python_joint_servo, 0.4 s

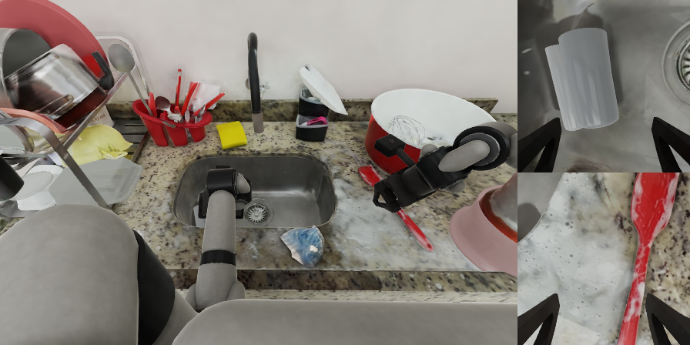R joints -50 71 -66 -119 79 43 19, 440 -224 72, 37 11 -92, 45 -89 7, 71. L joints 10 -7 -2 -108 -5 80 19, 503 196 -87, 33 25 -91, 14 -97 -21, 74. Torso joints 688. Base. Camera 65 59 532, 70 3 -72, 2 -100 -2
right.servo_j([-0.881, 1.242, -1.157, -2.070, 1.383, 0.756, 0.332])
right.gripper.move(0.071)
left.servo_j([0.172, -0.128, -0.036, -1.885, -0.084, 1.396, 0.327])
left.gripper.move(0.074)
torso.move(0.688)
base.move(0.000, 0.000, 0.000)

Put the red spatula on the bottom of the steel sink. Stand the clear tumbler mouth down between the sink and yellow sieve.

right.servo_j([-0.881, 1.275, -1.142, -2.044, 1.420, 0.704, 0.339])
right.gripper.move(0.063)
left.servo_j([0.211, -0.271, 0.010, -1.895, -0.246, 1.407, 0.317])
